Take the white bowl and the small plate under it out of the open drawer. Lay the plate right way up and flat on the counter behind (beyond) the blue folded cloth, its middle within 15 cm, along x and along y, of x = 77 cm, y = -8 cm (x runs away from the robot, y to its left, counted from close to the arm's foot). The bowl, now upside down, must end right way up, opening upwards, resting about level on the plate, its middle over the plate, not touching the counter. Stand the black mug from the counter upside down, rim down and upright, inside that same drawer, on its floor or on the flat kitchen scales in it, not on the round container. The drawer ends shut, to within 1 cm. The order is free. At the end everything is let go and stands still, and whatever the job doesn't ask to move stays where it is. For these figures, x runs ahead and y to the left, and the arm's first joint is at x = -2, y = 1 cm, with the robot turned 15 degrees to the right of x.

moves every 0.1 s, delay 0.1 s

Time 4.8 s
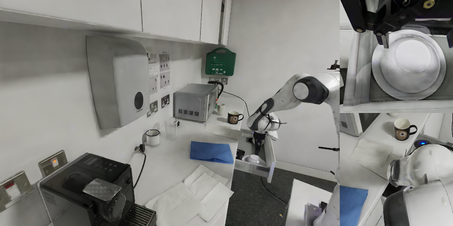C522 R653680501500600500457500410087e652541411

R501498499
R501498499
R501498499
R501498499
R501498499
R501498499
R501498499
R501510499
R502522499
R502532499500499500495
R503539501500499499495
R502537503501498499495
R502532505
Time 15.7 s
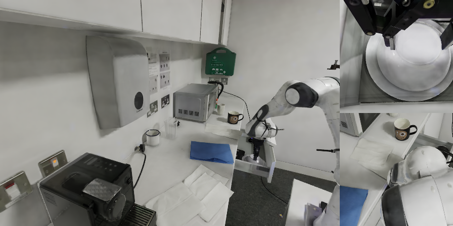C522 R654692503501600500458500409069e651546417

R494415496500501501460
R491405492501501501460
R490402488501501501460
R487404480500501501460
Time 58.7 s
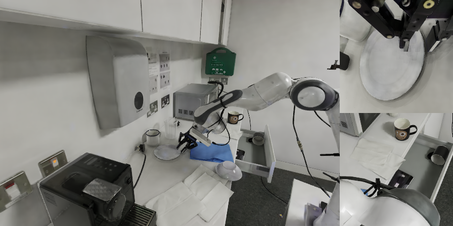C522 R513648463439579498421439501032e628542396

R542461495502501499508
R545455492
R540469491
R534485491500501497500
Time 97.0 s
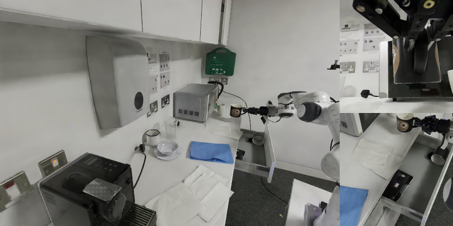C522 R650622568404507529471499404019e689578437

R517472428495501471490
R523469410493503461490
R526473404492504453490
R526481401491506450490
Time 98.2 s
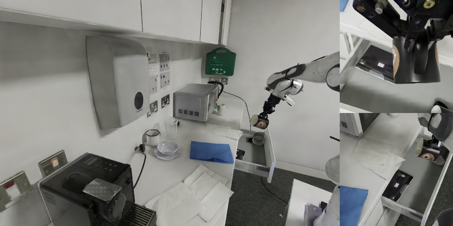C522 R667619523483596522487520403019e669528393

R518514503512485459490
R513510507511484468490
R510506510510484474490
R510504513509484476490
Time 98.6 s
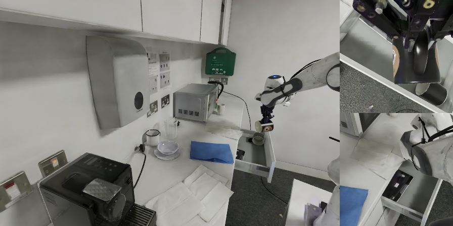C522 R670627521519594528511527404019e666527391

R508513520510477473490
R504523526510470469490
R499534531508461468490
R494543533505456469490
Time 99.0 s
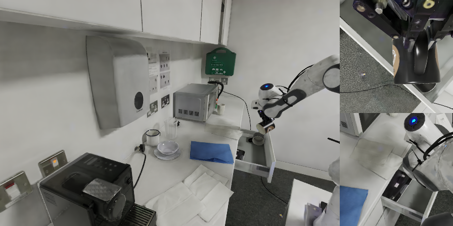C522 R674633525538583541540525412019e665529395

R490549535501452473490
R489551536498451476490
R491551533498460482490
R492551530499470488490
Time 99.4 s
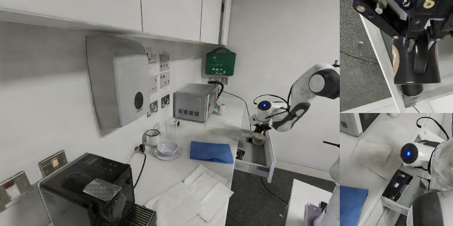C522 R673649531537573557579507439019e663535406

R492551524500481493490
R491552520501488497490
R490535517502493499490
R491517515502495500490
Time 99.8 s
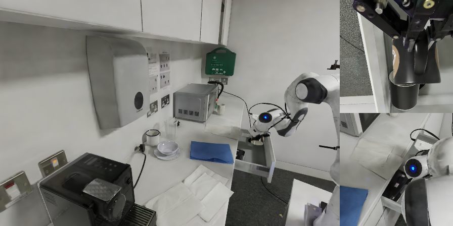C522 R673667534533572561588499453019e661543417

R492501513502495500490
R493491511502495501490
R494488509502496501490
R495489507502496501490
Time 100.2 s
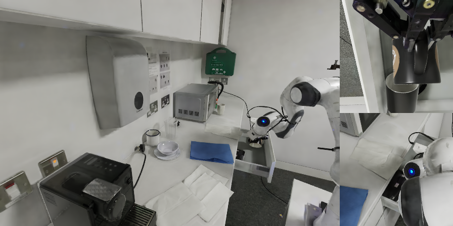C522 R671671536533571562589499454019e659547421

R497492505501497500490
R498495502
R499497500
R499499498
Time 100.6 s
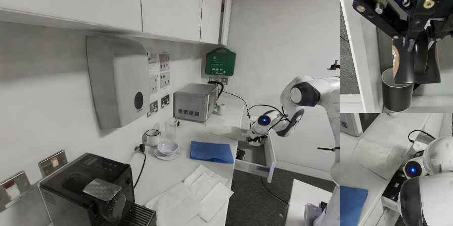C522 R671669538531571564590500457019e659547421

hold
hold
hold
R501500498
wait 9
R500508500
R500519500
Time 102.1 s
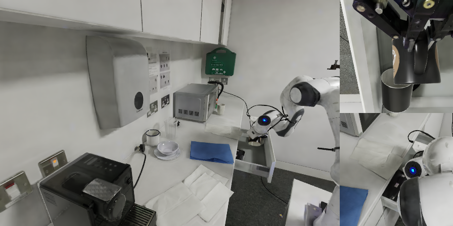C522 R670669537531571564590500457019e659547421

R500524500
R499527501
R498527502
R497525504
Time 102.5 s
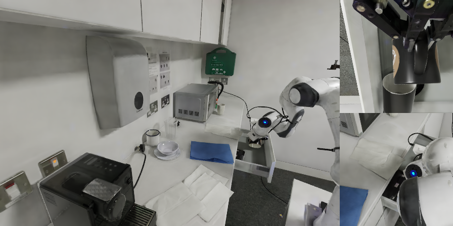C522 R671673535530571563591499458019e658548421

R494523499
R491522493
R488524488
R487529481
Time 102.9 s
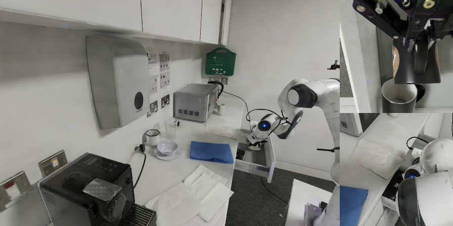C522 R670677533530571564591499458019e658550422

R485535476
R484542472
R485547472
R488550474
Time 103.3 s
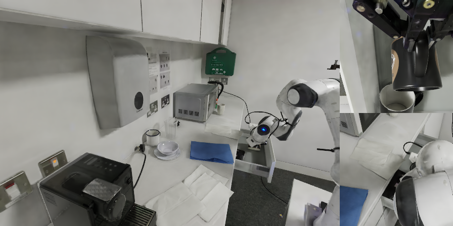C522 R667680530531569565591500458019e657550422

R491550479
R494549483
R496546487
R498544490
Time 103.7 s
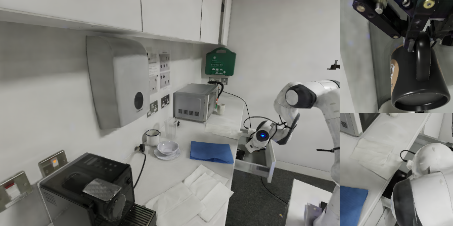C522 R664688524530570565591500458019e655551423

R499536493
R500530496
R500524498
R501521499
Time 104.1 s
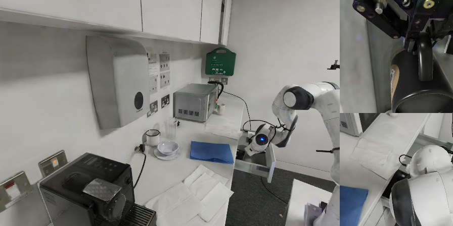C522 R663693522531570565591499458019e654553425

R501520499499501501525
R501519499499501501525
R501518500499501501525
R500513502500500501518
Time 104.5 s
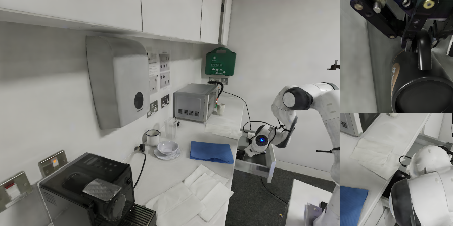C522 R664695521531571564590499457030e654554426

R498506505501500501509
R498501505
R498500505
R499500504
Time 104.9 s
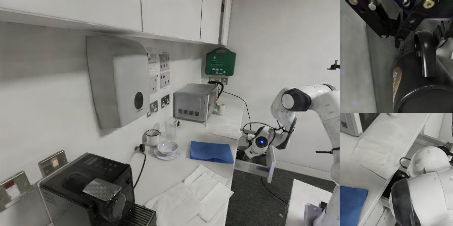C522 R664698521531571564590500457044e654556427

R499501502
hold
hold
hold
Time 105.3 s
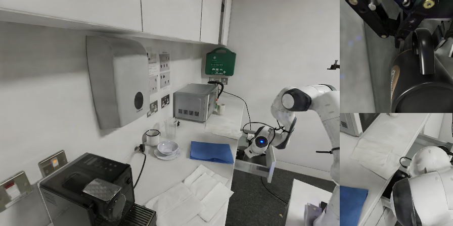C522 R663698522530570564590500457044e655556427

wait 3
R497490493
R494481486
R492462482500500500493
R492443479500500500494
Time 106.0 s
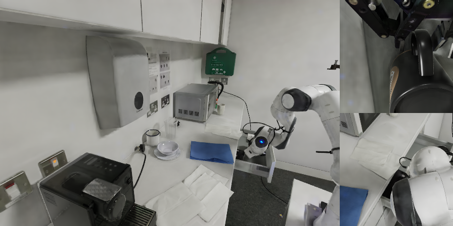C522 R663697522530570564590500457043e655555426

R496426480500503501486
R501416480499506502492
R511423478498517507489
R518435477498526512500
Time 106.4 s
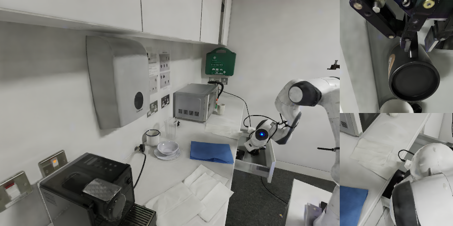C522 R661680521532569565588503453028e656546418

R523451474497532517492
R525464473496535519500
R526473472494536521493
R528478473493537521500
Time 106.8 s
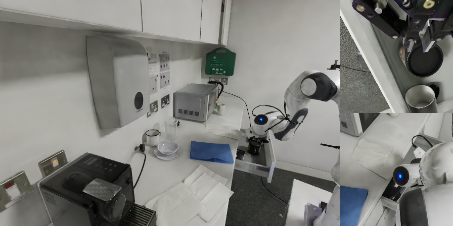C522 R667666518540576552567515427020e659537408

R528483472492536522494
R527486472492535524500
R524490472492534525494
R523493472492534527500
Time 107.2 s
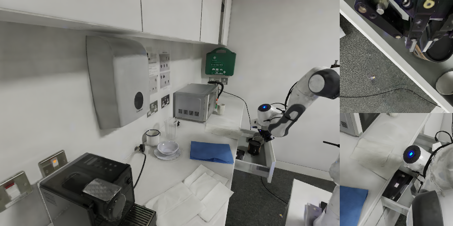C522 R676662513537587531529521407014e664534404

R521496473492533528493
R519498474493532530500
R518499476495531531494
R517500479497530531500
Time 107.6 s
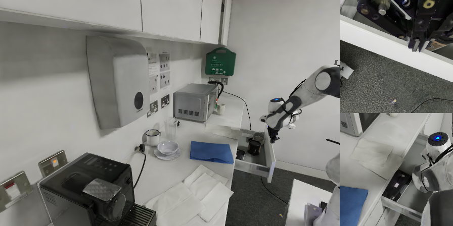C522 R684663507519597514488516402006e669533403

R516501482500530531495
R516503484502530532500
R509512488503524526500
R504521491503518521500
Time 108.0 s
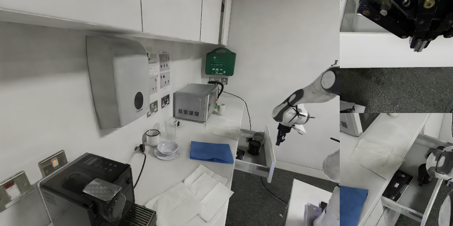C522 R690665502492599511453506412001e675533402

R495534497502510513500
R488544502502505507500
R490535505502502503499
R494522506
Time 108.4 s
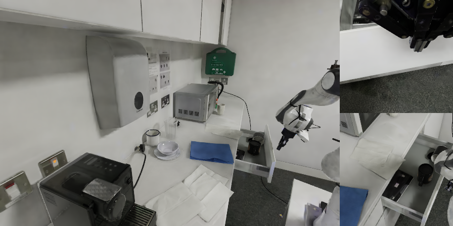C522 R690674499479597512442498418001e679535406

R500508507503500500499
R504498508504500500499
R504495508504500500499
R503496505503500500499
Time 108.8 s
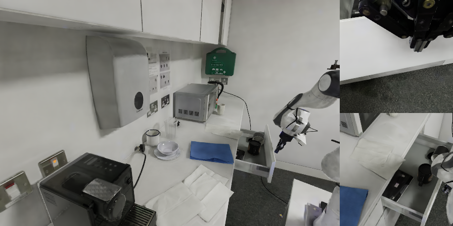C522 R688679500479597513442498418001e680538409

R502498501
R502499499
R501500498
R501500498
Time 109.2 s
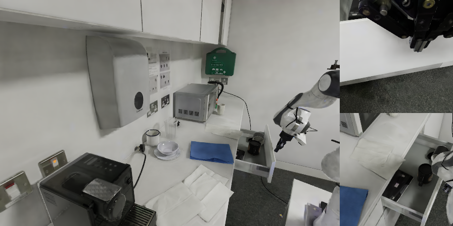C522 R689678502479597515442500418001e680538409

R501500497
R501500497
R500500498
R499500498
R499500498
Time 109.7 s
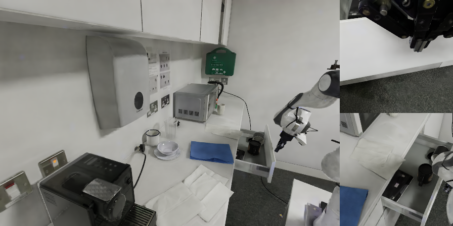C522 R689678502479597515442500419001e680538409

R499500498
R499500498
hold
hold
hold
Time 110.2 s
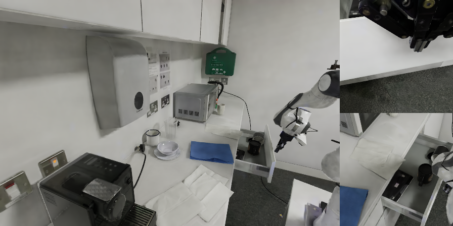C522 R689678501479597514442499418001e679538409

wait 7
R495500503
R490500505
R485500508
R482500509
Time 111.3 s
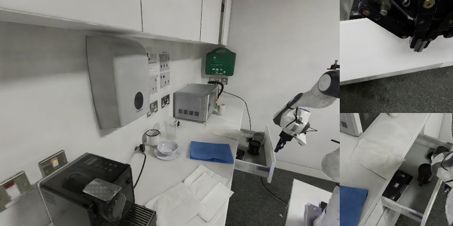C522 R688678501479597515443500418001e679537409

R474500515502501503499
R466501519504501506499
R454502526506502510499
R441502533509500513499
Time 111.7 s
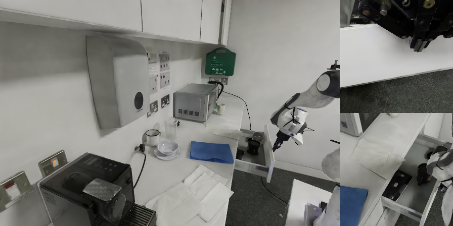C522 R683678503478596517442501418001e678538409

R431503537510499515499
R426503540510499517499
R425504541510499518499
R427504541510499518499
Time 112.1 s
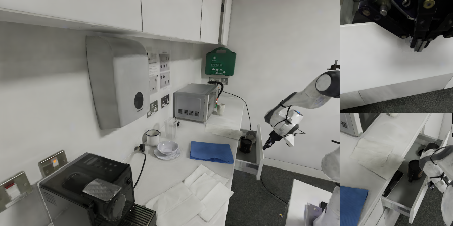C522 R668678510468591526441502419001e678539412

R429505541510498518499
R432505541510499518499
R435505541510499518499
R437505541510499518499
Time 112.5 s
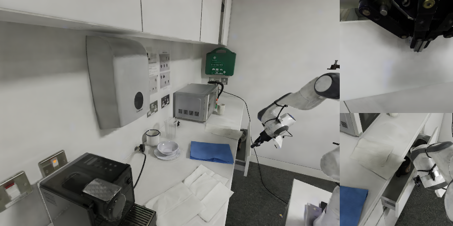C522 R649678517455583533442502418001e680544417

R448504536508500514499
R459503532505500511499
R468502528504501508499
R475500526503501506499
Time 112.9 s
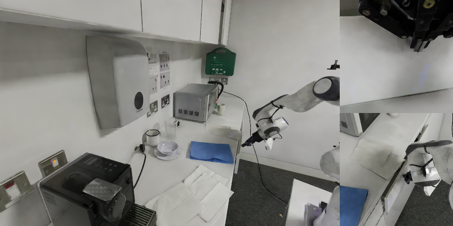C522 R636679523447576537443501418001e683550422

R477500524503501505499
R477499524502501505499
R480499522502501505499
R483499520502501505499
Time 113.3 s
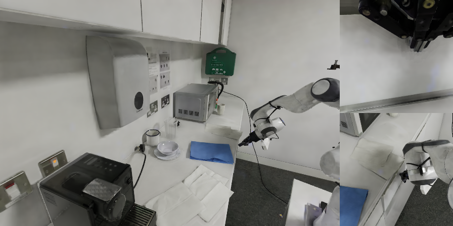C522 R632679525446575538443501418001e683553424

R486499518502502504499
R489498516501502504499
R504493508501502504528
R517488501501501504528
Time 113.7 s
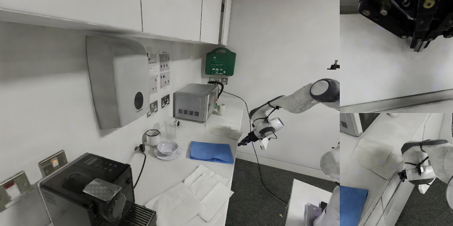C522 R630680526445574539443501418002e683553425

R529483493501501504540
R538480485501500504540
R542477476500499503540
R542474470500499503540
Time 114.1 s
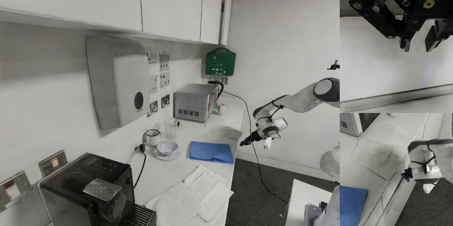C522 R638678527445573541441501419034e686552423

R528478474500499502540
R514483479500498502540
R502488485500498502532
R496492489499498502523
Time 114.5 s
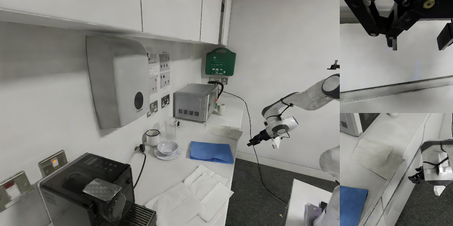C522 R648673522445573541441502419068e689547417

R496493492499498503515
R497494494500499503506
R500494495
R501495497
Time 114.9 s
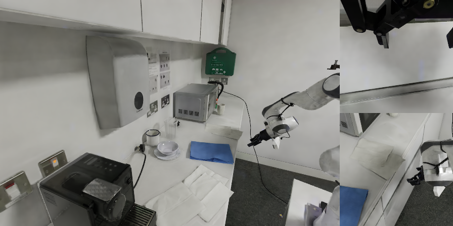C522 R647673520444572540442500418087e689545416

R501496498
R500498500
hold
hold
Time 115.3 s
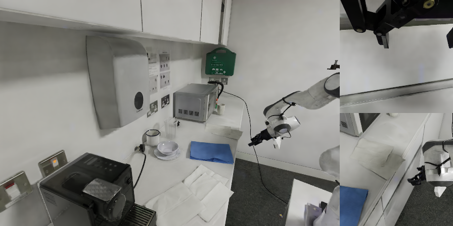C522 R647671520443572540442500418087e689544415

hold
hold
hold
hold
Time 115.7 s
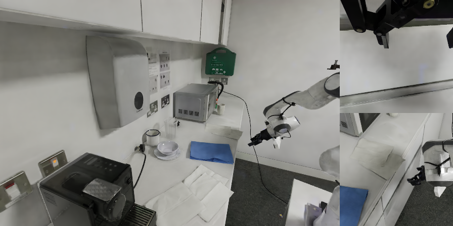C522 R647671519443572540442500418087e689544415

hold
hold
hold
hold
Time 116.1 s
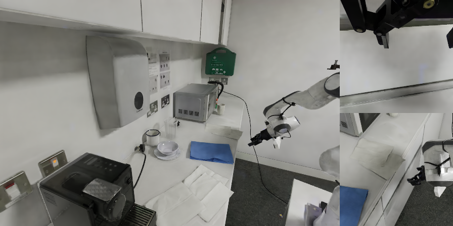C522 R647671519443572540442500418087e689544415

hold
hold
hold
hold
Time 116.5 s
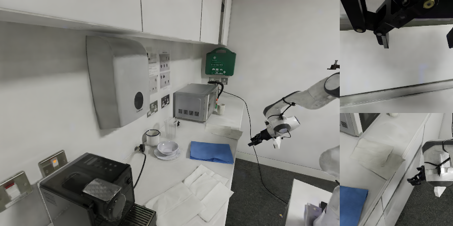C522 R647671520443572540442500418087e689544415

done
